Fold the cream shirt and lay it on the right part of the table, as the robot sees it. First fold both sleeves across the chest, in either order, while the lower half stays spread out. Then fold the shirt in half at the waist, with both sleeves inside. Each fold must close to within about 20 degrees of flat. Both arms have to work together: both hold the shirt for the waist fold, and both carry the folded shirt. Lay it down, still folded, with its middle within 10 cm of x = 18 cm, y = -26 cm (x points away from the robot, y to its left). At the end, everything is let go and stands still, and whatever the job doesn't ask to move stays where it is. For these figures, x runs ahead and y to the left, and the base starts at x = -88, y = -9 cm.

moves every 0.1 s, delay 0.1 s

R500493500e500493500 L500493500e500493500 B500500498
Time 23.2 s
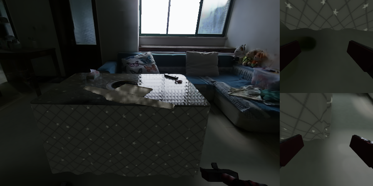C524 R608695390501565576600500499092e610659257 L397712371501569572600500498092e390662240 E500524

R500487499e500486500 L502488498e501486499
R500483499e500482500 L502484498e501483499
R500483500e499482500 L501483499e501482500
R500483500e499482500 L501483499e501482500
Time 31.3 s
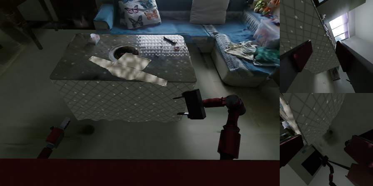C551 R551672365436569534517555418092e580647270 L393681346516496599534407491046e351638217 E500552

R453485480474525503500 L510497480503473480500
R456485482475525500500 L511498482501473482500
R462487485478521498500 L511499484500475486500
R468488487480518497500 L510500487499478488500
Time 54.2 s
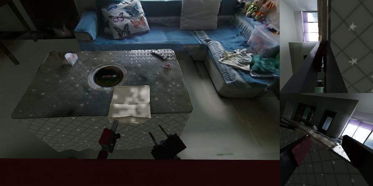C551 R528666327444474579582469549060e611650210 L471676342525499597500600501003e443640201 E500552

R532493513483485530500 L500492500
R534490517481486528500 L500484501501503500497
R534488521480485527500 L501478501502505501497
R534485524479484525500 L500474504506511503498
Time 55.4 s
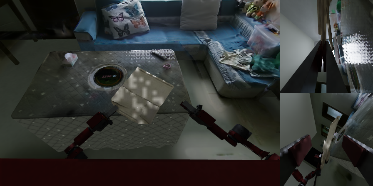C551 R563646357424475560506589545060e664633255 L475651353576478561499594535003e384652237 E500552

R498489518495496504500 L505488511506510503498
R496493510497498503500e495502507 L503492507504507501498
R496496506e493505499 L502496504503504501498
R497499502 L501498502
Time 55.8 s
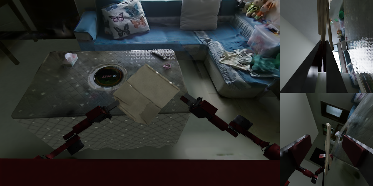C551 R563643362423475559502591541060e665631261 L477648356583477551500591541003e377650250 E500552

hold
hold
hold
R492496507
R483493513500499499500
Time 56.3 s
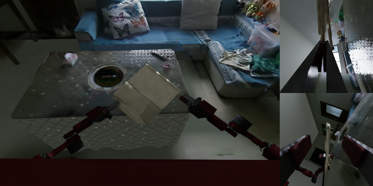C551 R562643364423476559502591540060e663631262 L477648356583477551500591541003e376650252 E500552

R482492514
R483492513
R488495508500500500460e489506505
R493497505500500500460e491506501
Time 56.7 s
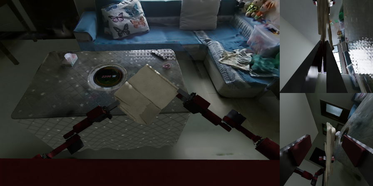C551 R555639369422476558502591541036e660632267 L477648356583477551500591541003e376650251 E500552

R496499502500500500464
R499499500500500500476
hold
hold
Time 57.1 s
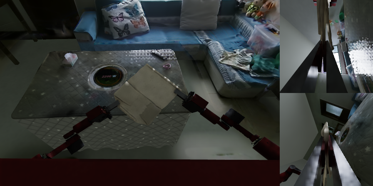C551 R554639369422476558502591541004e658633267 L477647356583477550501592540003e376650251 E500552

R500497499502500499500
R500493498505501497497
R500486495510503493497
R500481493514504490497 L500500501499500500498
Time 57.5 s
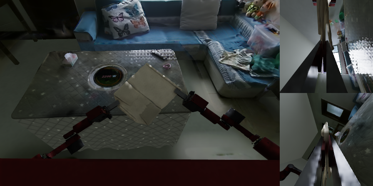C551 R553636368422476558509587549004e660633267 L477647356583477551501591541003e376650251 E500552

R497475490519505485497 L501500502498499500498
R495470487523506481497 L502499502497498500498
R492469487527505479497 L502500504496496501498
R488471487530504478497 L503500505495494502498
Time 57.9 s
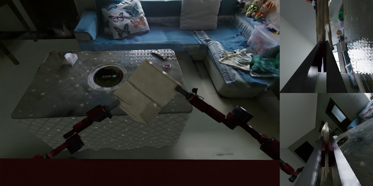C551 R551625364420478556535559573004e663630265 L477647357582479554498592538003e377650250 E500552

R486476487531503478497 L504500506494493502498
R484482487531503478497 L505500507493492502497
R483491488531502479497 L506499508492491502497
R483497488532501480498 L507499509491491502497
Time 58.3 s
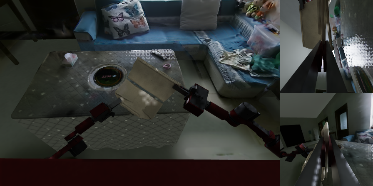C551 R545617359415480550550504587004e664629267 L480646360575488565490595529003e383652245 E500552

R484505487533501481498 L508499510491491502497
R485512486533500482497 L507497511492491501498
R486520486534500483497 L507498510492491501498
R487526486535501484497 L507498509492492501498
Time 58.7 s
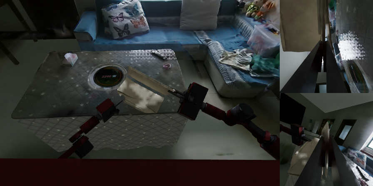C551 R539622353410482540543446572004e659633266 L484645364566498575483597517003e392654243 E500552

R487531486534502486497 L506498508493494500498
R488534486533503487497 L505499507494495500498
R489533489528503489497 L503499505496496500498
R490530491524503491497 L501499503497497500498
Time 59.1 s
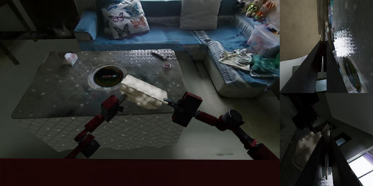C551 R534635348408482535530411534004e648642259 L486646367560506580481598508003e399655242 E500552

R493524493520503494497 L500499502
R494519494515502495497 L500500501
R496513496510502496497e493503497
R498508498506501498497
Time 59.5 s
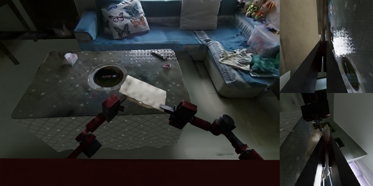C551 R531644346408482534523403509004e641646255 L486646367559507580481598505003e401655242 E500552

R499503499
hold
hold
hold
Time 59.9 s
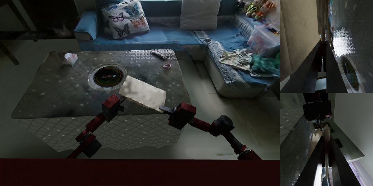C551 R531644346408481534522403507004e640646255 L486646367559507580481598505003e401655243 E500552

R501500504499500500497 L501500505499500500498
R503499508498500500497 L503500509498500500498
R506496518496500500497 L506499519495500500498
R509494527494500499497 L509499528493500499498
R513493537492501499497 L512500538491500499498
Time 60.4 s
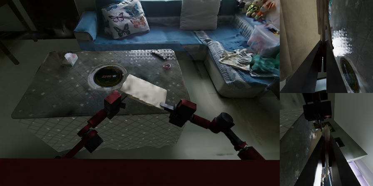C551 R533643353408484535522404514004e642644261 L489646375559512580482598499003e401654254 E500552

R516493546490501499497 L515502546489500500498
R516494551489501499497 L517501551489500499498
R517495554489501499497 L517503553489501499498
R517498553490500499497 L517506553489501499498
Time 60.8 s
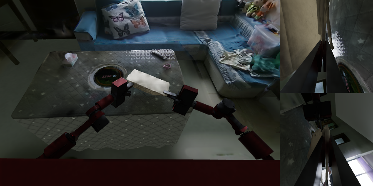C551 R540642374408491539522408531004e643638276 L496649396560526576483597481003e404646278 E500552

R516500553490500499497 L516507552489500499497
R514504547490501499497 L514510546490500499497
R512507541492501499497 L513512541492500500497
R509512533494500499497 L510515532494500500497
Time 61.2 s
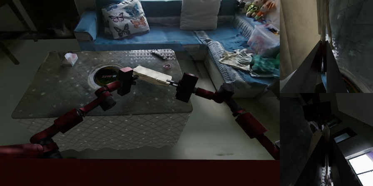C551 R547644395408498540521413544004e640631291 L503655415561536571484593466003e408634300 E500552

R507514526495500499497 L507517524495500499497
R504515516 L505517515496500499497
R502515508499500500497 L503515509
R501511503 L501511504
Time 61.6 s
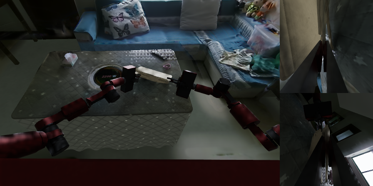C551 R549651403408501540520415548004e634628299 L506663423561540569484591462003e413626308 E500552

R500507501 L500507501
R500504501 L499503501
hold
hold
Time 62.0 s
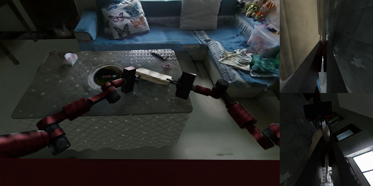C551 R549653403408501540520415549004e632628300 L505664423561540569484591462003e414626309 E500552

hold
R500499500499500500532
R501499500499500500532
R501500500500500500513
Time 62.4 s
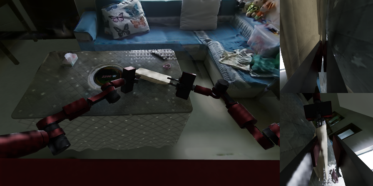C551 R549653403408501540520416550036e632628300 L505665423561540569484591462003e414626309 E500552

hold
hold
hold
R506499497
R511499495
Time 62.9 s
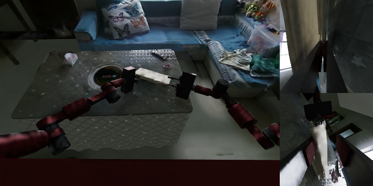C551 R550653403408502540520415549036e634628299 L505665423561540569484591462003e414626309 E500552

R524498490
R534496485
R539492484 L501500500500501500522
R540489483 L500500500500500500522
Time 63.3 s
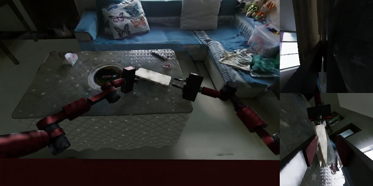C551 R563651397408502540520416550036e643628293 L505665424561540569484591461018e414625309 E500552

R530491487 L498500498497500502507
R520494492 L498501496494500503500
R510496496 L495506495490500505500
R503499499 L494512493486500506500
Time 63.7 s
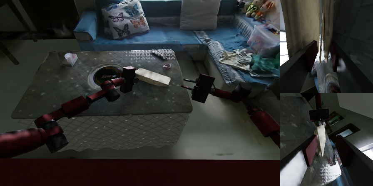C551 R572648393408502540520415549036e651627288 L504667422558549564480586453025e411622312 E500552

L492510492487500505500
L491509491489500505500
L488506488493500503500e496506495
L486501484497500501500e491518485
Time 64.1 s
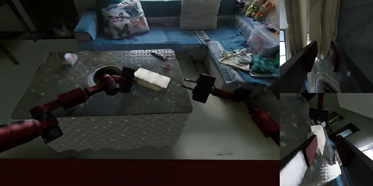C551 R572648393408502540520415549036e651627288 L500669418555562556474576440025e407618316 E500552

L483502478
L480502476
L478497475501500500500
L478491474503500499500e475522473
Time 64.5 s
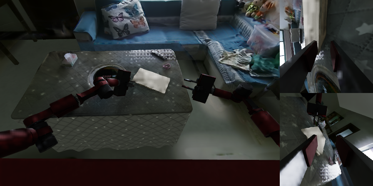C551 R572648393408502540520415550036e651627288 L492668408555562556475576440025e399626308 E500552

L481486478505501498500e479521472
L485483481506500498500
L490489487504500498500
L494495492502500499500
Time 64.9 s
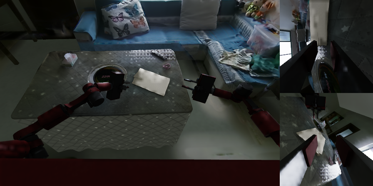C551 R572648393408502540520415550036e651627288 L485662400557556560477581446025e391633300 E500552

L498497496
hold
hold
hold
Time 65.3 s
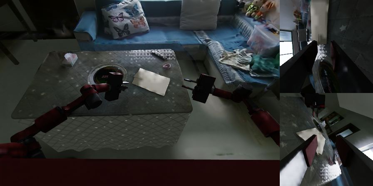C551 R572648393408502540520415550036e651627288 L484661400557556561477582447025e389634298 E500552

hold
hold
hold
hold
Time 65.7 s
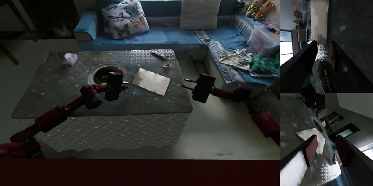C551 R572648393408502540520415550036e651627288 L484661400557556561477582447025e389634298 E500552

hold
hold
hold
hold
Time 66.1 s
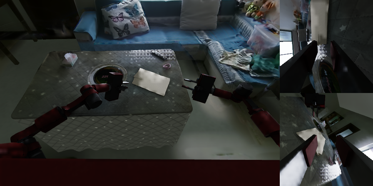C551 R572648393408502540520415550036e651627288 L484661400557556561477582447025e389634298 E500552

hold
hold
hold
hold
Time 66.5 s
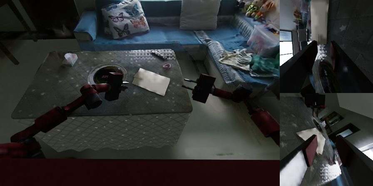C551 R572648393408502540520415550036e651627288 L484661400557556561477582447025e389634298 E500552

done
